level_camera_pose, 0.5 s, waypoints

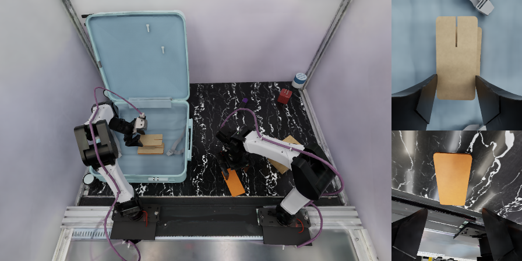R 138 880 357, -5 100 2, 93 4 37, 87. L -290 871 533, 69 72 3, 0 5 -100, 62. Camera 958, -3 83 55, 100 4 0
R535720339495600502593504537087 L427718383569572503500505400062

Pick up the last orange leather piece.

R533730340497600504594501534087 L428726379570571498498499400021
